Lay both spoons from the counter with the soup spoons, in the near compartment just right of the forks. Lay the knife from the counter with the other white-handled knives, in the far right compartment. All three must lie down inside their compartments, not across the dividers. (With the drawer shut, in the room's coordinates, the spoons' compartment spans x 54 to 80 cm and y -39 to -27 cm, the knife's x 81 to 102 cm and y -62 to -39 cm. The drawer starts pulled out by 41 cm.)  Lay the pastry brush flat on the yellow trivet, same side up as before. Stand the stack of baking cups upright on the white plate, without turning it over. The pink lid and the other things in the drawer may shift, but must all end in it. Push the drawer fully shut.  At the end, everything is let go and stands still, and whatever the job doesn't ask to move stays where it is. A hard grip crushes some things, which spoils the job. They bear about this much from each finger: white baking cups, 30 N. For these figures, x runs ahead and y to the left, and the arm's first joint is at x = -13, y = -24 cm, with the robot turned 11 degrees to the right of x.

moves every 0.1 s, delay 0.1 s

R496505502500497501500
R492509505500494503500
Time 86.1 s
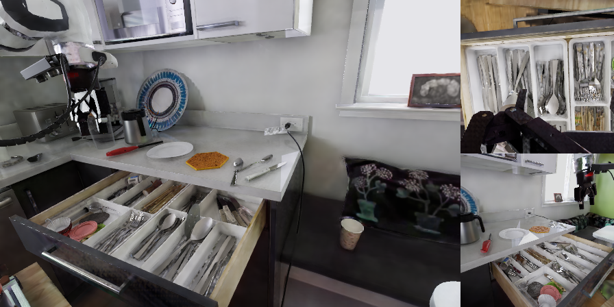C523 R408545392507597476414518548088e349480302

R482520511501487506494
R474529517502482509494
R462543524503474513490
R454552528504468515494
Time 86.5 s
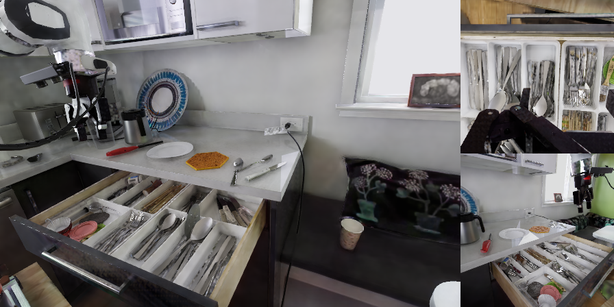C523 R403550395505597477408513537080e350479302

R451557529504465517489
R451557529504465517494
R450558529504464518489
R449559530504463519494
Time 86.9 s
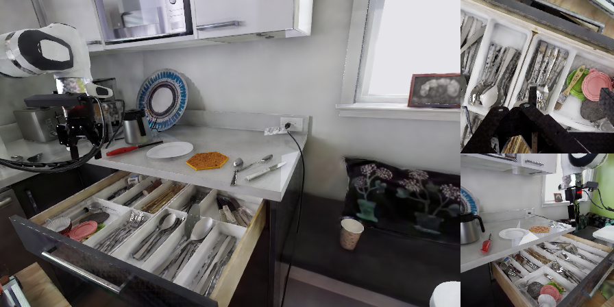C523 R389566403497598480400498504069e355478305

R448560531503462520487
R448560532503462520492
R450559533503463519487
R451557533503465519494
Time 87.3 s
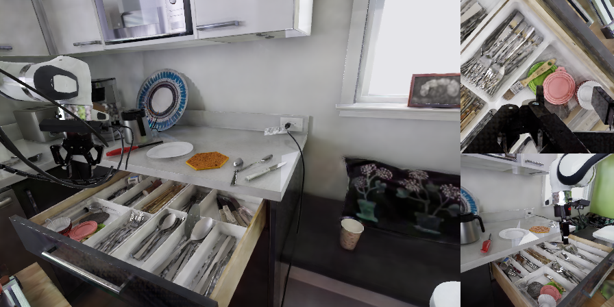C523 R373584411487597479408480466054e360476315

R451558533503464519490
R450558535503463520494
R451556536503464519484
R452555536503466518490
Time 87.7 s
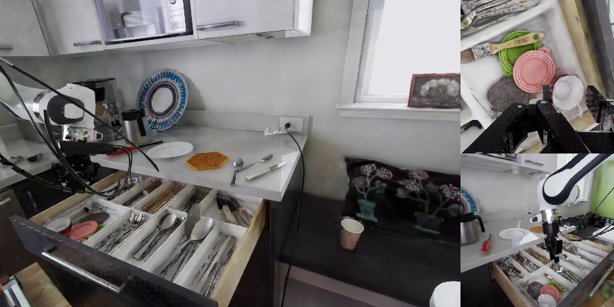C523 R358601418479594474432467435042e365477332

R455555531502471516491
R458555525502475514500
R467549517502483511500
R474542510502489508500
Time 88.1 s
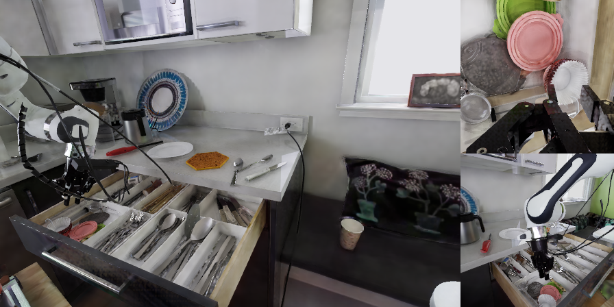C523 R346618423474591468459460418033e367481351

R482529506502494505500
R488519504502497503500
R492508504502499502500
R494502505
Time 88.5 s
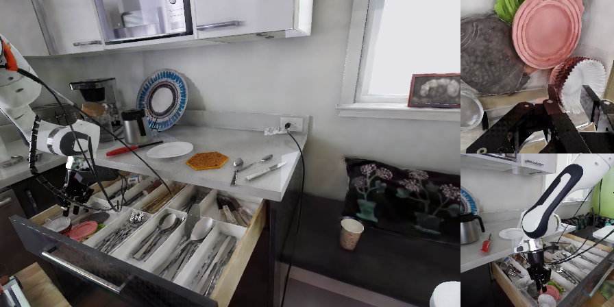C523 R341628423473590466466458416033e367485360

R495499505
R495498505
R495498505
R495498505
R496498504
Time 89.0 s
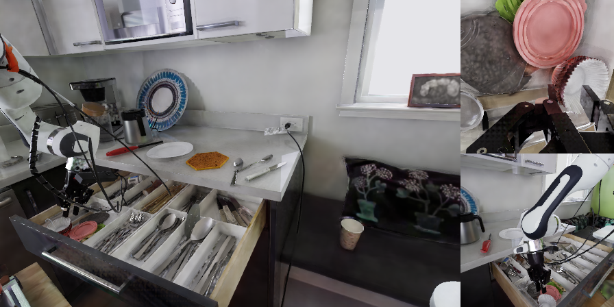C523 R341629424472590466467458416033e367486360

R497499503
R499499502
hold
hold
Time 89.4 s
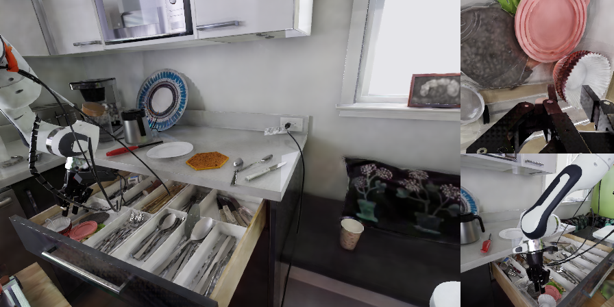C523 R340628425471590467467459415033e367486360

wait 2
R500503498
R499506497
R497513495499500501500
R495519492
R494523490
R494523490
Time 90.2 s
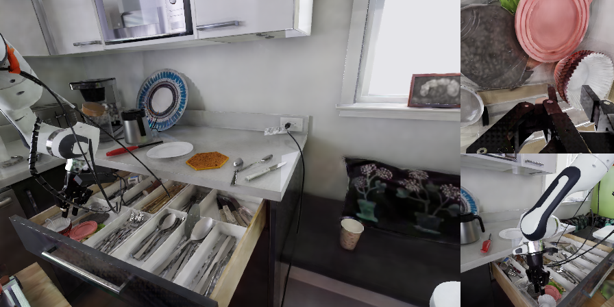C523 R339630424471590467467458415033e367487362

R494520491
R494518491
R495513493
R495510493
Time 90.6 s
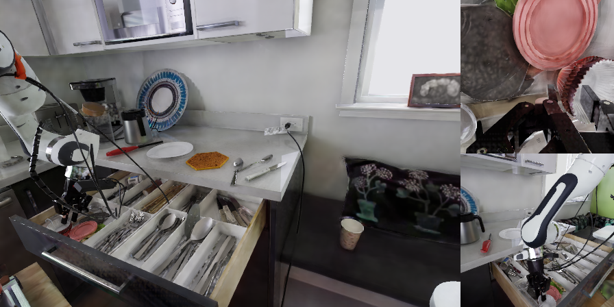C523 R338635423471590467467458415033e367488364

R496507495
R497504496
R498503496
R498503496
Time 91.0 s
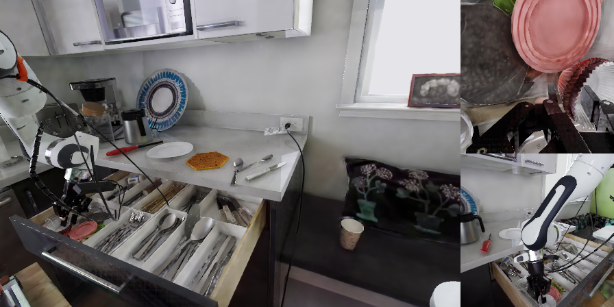C523 R337637422471590467467458415033e367489366

R498502496495499502484
R498502496491498504484
R498501496485497508487
R500501499480497510500
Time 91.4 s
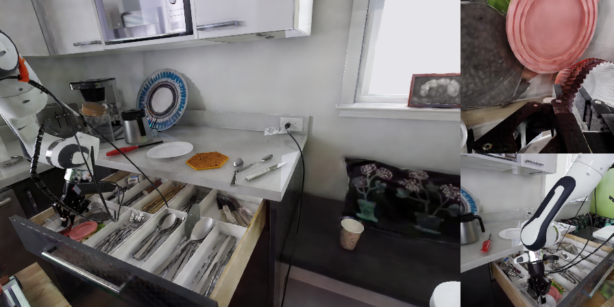C523 R337638421470589465468456416019e367489366

R503501500481497510500
R504502500483497508500
R504503500488497505500
R504502501492498502500
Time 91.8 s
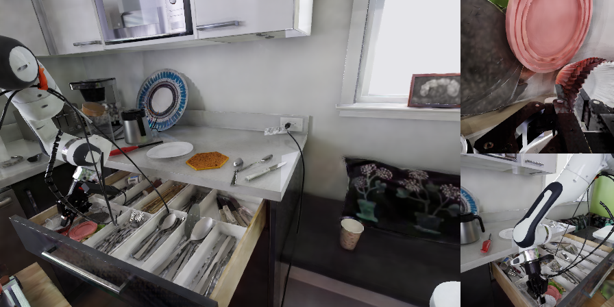C523 R336637420463578450475440424017e370495374

R505497500495498500500
R507493499497498500500
R510482500497498499500
R512472500498498499500
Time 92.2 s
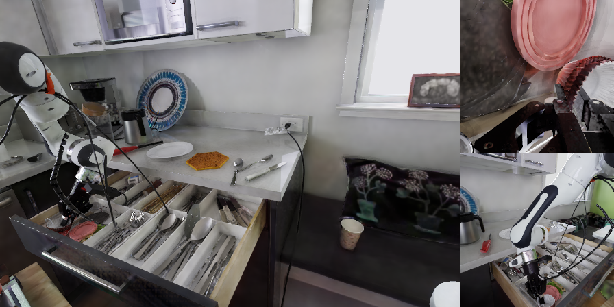C523 R335638421462576447476437426017e370498376

R516463502498498499500
R519457502
R519459501498499498500
R518465499498499497500
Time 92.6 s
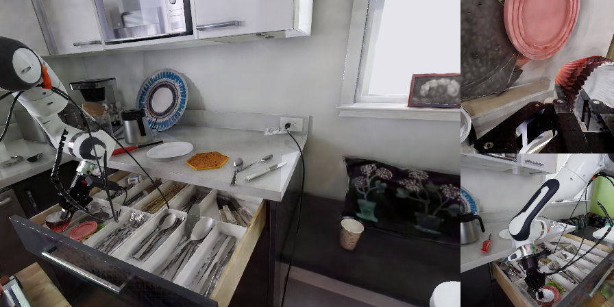C523 R336630423460575447478436426017e371495374

R515475497498499497500
R513484495498498497500
R512490494497498497500
R511493493497499497500
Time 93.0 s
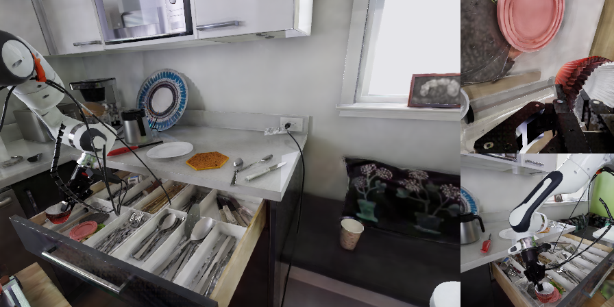C523 R338624424460575448478437426017e371493370

R511494493497499497500
R511494494497499496500
R511494494497499496500
R510494496498499497500
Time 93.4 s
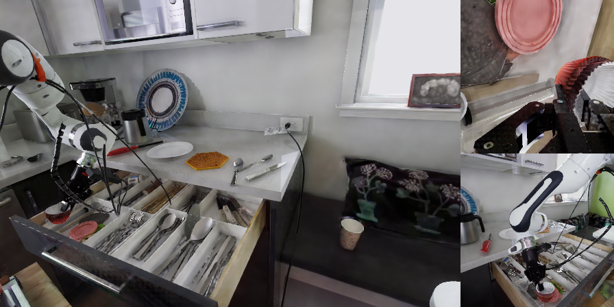C523 R338624424461575446478436426017e371493370

R506495498
R503497499
hold
hold
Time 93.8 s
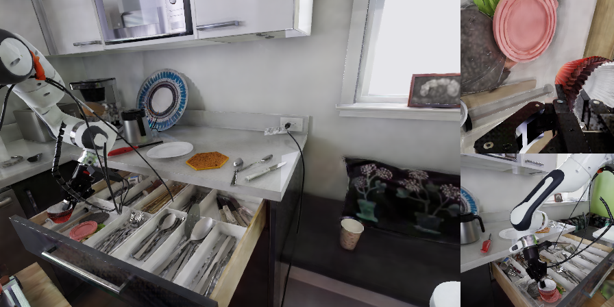C523 R341622423463575445477436427017e371492370

R498501500
hold
hold
hold
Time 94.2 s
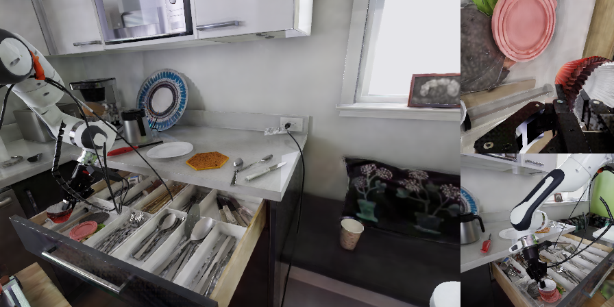C523 R341622423463575445477435427017e372492369

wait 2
R504497504500503500500
R508493508500505500500
R518482519500511501500
R527471529500516501500
R537458541500523502500
R544449549501529503500
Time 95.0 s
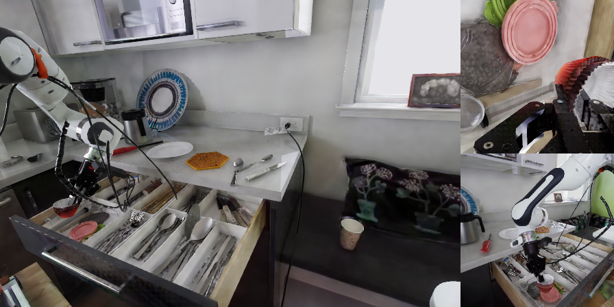C523 R347618428459576449469436430017e374492369

R547444554501532504500
R547443556501533504500
R546444557501533504500
R545447558500532504500
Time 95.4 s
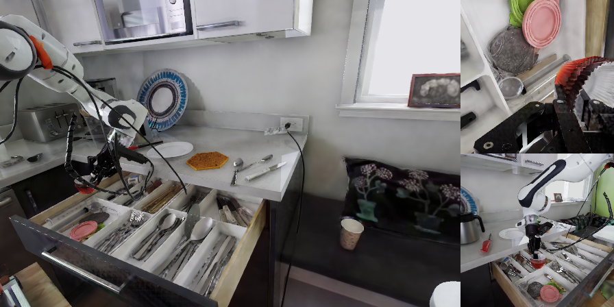C523 R363603443445576465450436442017e380490365

R546455560500532504500
R549462562500532504500
R553476566500532505500
R556488570500531505500
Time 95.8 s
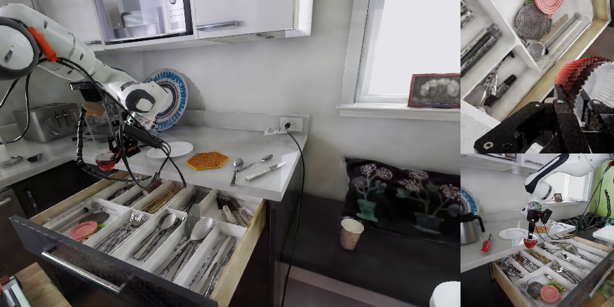C523 R379588459437576486433437460017e385491365

R557498572500530505500
R557504574501530505500
R559506577501530504500
R562506578501531504500
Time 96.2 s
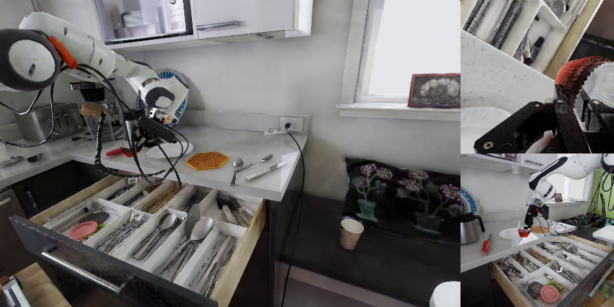C523 R396584477433574506426435482017e392497370

R561507577501530503500
R560509575502528503500
R552515566502522502500
R544521559501518501500
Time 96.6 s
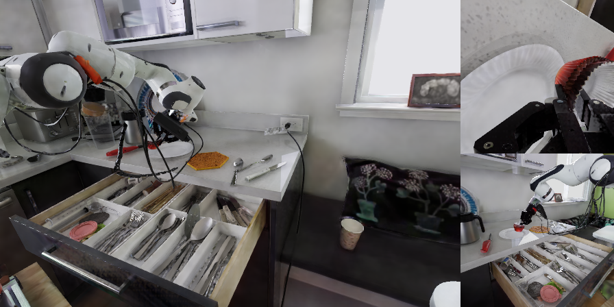C523 R414585495437574525425434504017e398507376

R532527547500512496500
R523530538498508492500
R513528528496506486500
R508525520494505481500
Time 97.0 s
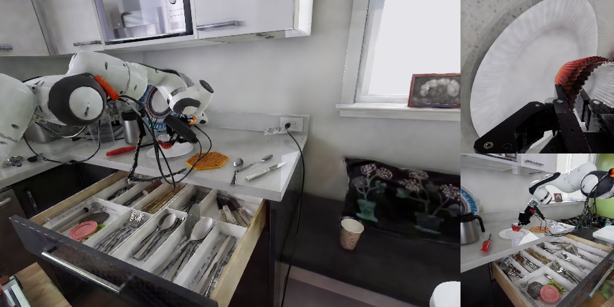C523 R424590505443575532424436514017e402517382

R503519515495504482500
R500513511496503484500
R501509505497502489500
R503506501498501493500
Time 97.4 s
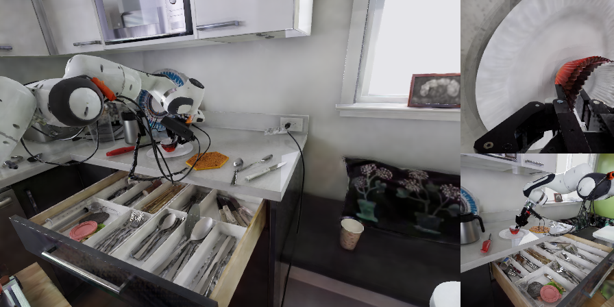C523 R425595510456584530416449519017e398519385

R504505498499501496500
R504505498499501497500
R502505499499501497511
R500504499499501497511
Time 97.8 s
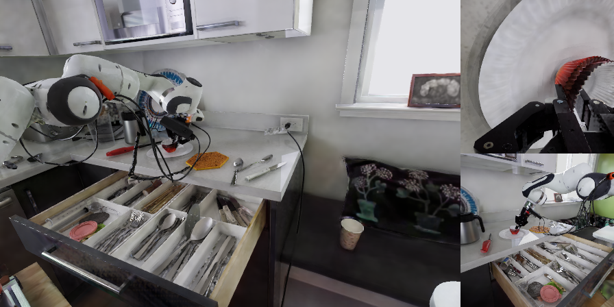C523 R426595510458586530415451520018e397519386

R499504500499500498508
R498504500
R498503499
R500502499
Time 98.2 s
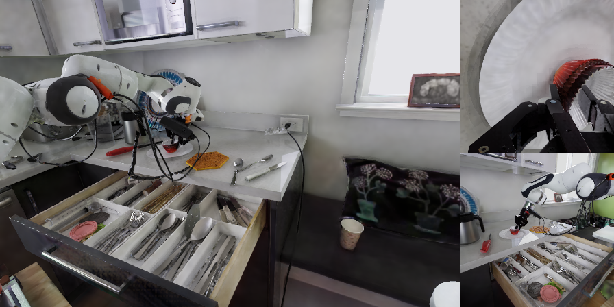C523 R425596510460587529414453521028e396519386

hold
hold
hold
hold
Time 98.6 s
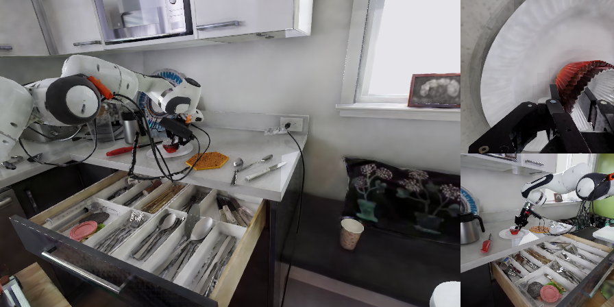C523 R426597510460587529414453521028e396519386

hold
R500496499
R502494498
R505487495
R508482493
R512476484499500500500
R515472476498499499500
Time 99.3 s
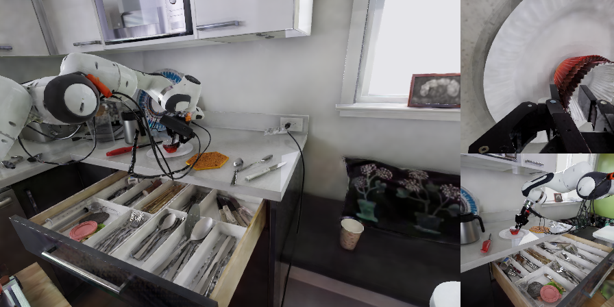C523 R427593510461587530414454521028e396517385

R523473462496499497500
R529475451495498495500
R539484440493497493508
R547492433492495491508
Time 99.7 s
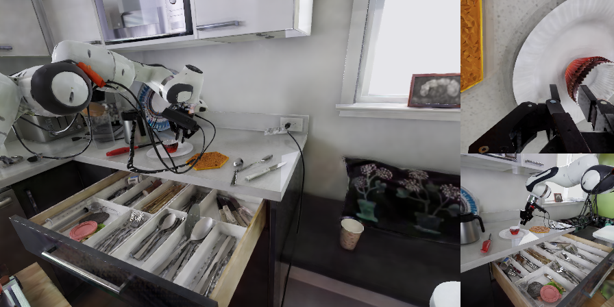C523 R436586501467590528411460523029e396511381

R551501431492494490506
R553506433492494490500
R552508437493494490500
R552508440493494490500
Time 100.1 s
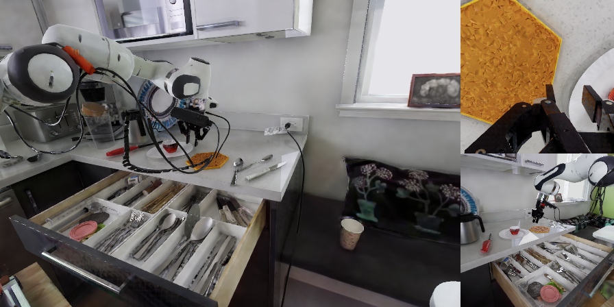C523 R454585482478596519407473524036e397504374

R555508441493494489500
R558508441493494488500
R560509442494494488500
R560510442494494489500
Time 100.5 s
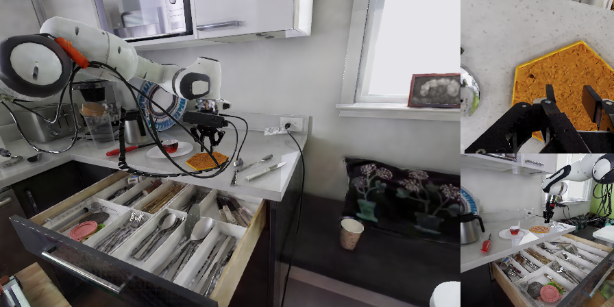C523 R473588463489599509404487523036e399501370

R554512448495494491500
R548513454496494493500
R538514466498495495500
R530514474500496497500
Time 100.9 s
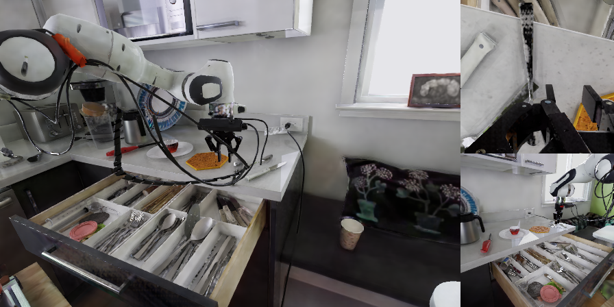C523 R491591446499600503402498521036e402500367

R521512484500496499500
R516510491501496500500
R510507498501497500500
R507506503501497499500
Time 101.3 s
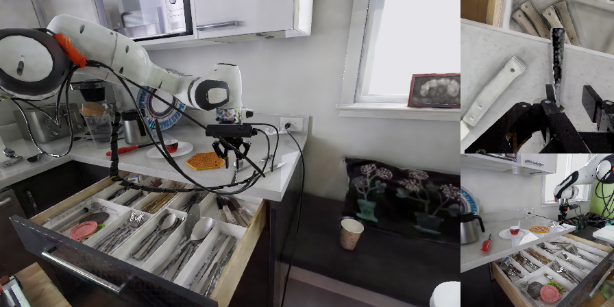C523 R497594438500600502402500521036e404500365

R505505506501497500500
R504505507501497500500
R503504507501497500500
R503504507501497500500
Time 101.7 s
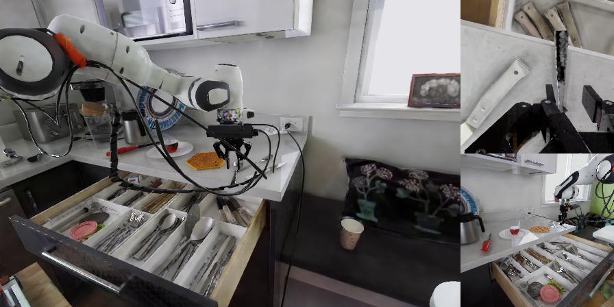C523 R498594438501600502402500521036e404500365

R503504507
R503503506
R503502505
R503500504
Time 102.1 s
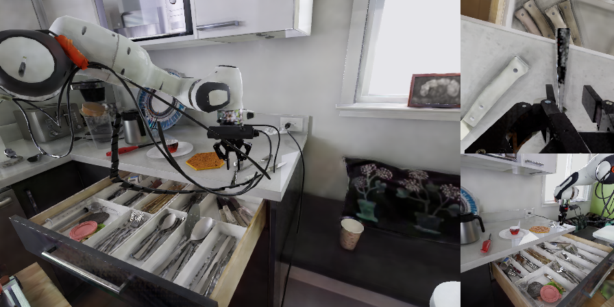C523 R498595439501600503402500518036e404501365

R503499502
R502499501
hold
hold
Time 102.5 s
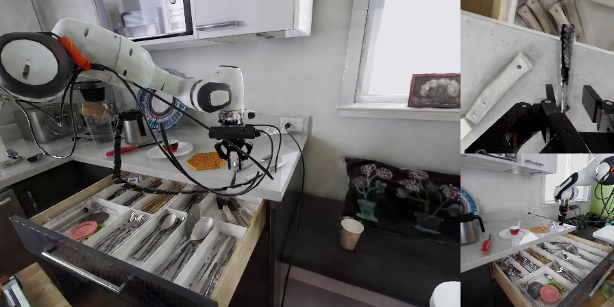C523 R499595439501600503402501518036e405502366

R497500501
R497500501
R497500500
R498500500
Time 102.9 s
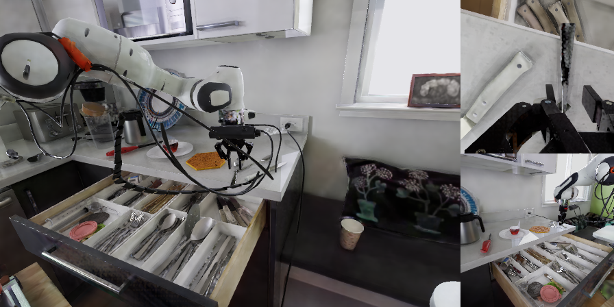C523 R499595440501600503402500518036e405502366

hold
hold
hold
hold
hold
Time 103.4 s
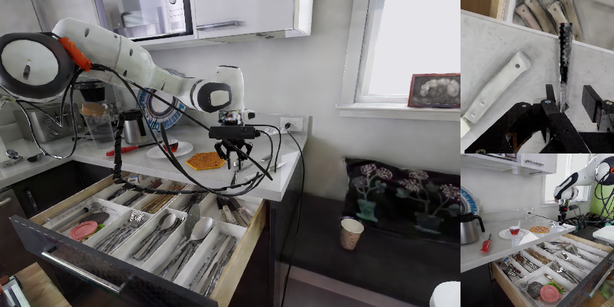C523 R499595440500600503402500518036e405502366

hold
R500502501
R500504502
R500511506500498500500
R501517509
R501522510
R503523510500498499500
R504519508
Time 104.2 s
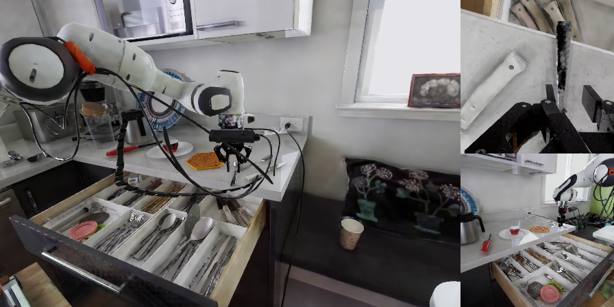C523 R497599441499600502401498517036e406503367

R505513507
R505507505
R505502505
R505500504502499498463
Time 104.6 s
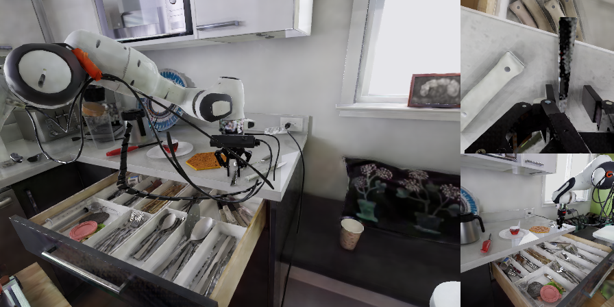C523 R497604442499600502401498516036e407505369

R504500504502499498463
R504501503502500498467
R503501502501500498477
R501502501501500499488
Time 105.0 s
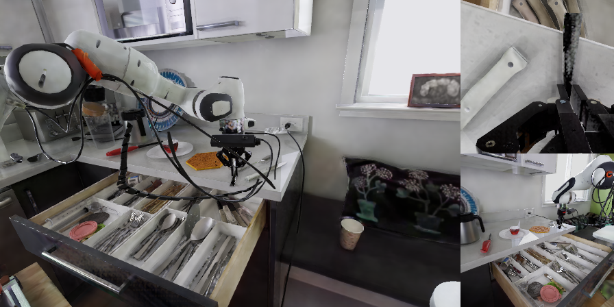C523 R498603442500600503401500515011e407506369

R500502500500500500491
R498499499500500500491
R497495497500500500491
R495488496
R493480494
R492475493
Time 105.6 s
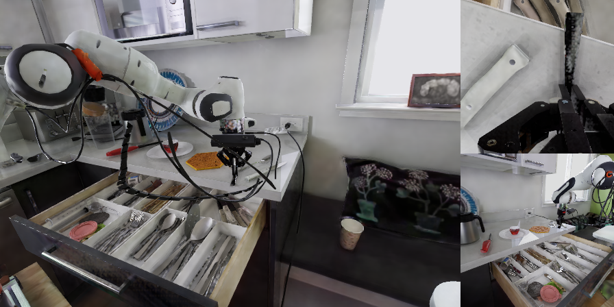C523 R499603443501600503401500515009e407505368

R490471491
R489475490
R488481489
R489487489
